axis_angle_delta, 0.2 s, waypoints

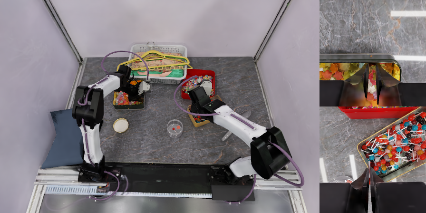R 309 -153 126, 68 0 -74, -10 -99 -9, 1. L 409 136 42, 6 -64 -76, -100 -2 -5, 10. Camera -182 -24 989, 50 5 -87, 3 -100 -4

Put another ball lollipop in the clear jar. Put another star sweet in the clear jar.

right position: -5.4 7.7 0.2; rotation: 0.17 0.24 -0.96 18.8; gripper: 0.0
left position: -0.9 0.1 1.1; rotation: -0.48 0.86 -0.16 0.8; gripper: 0.5
